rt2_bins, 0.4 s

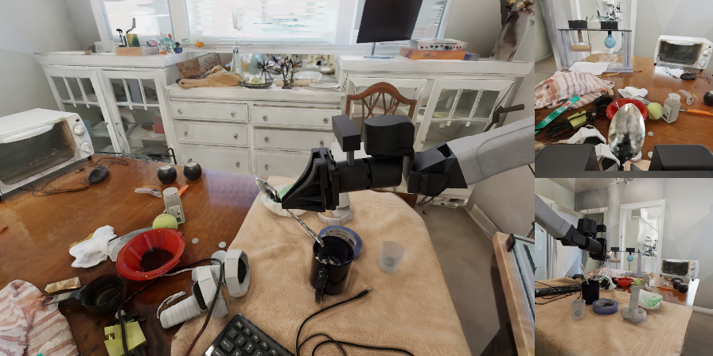R 556 180 196, 86 48 -17, 49 -87 3, 12. Camera 380 542 489, 45 -73 -51, -85 -52 0

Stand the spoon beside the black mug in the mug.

0 127 123 123 131 119 134 255
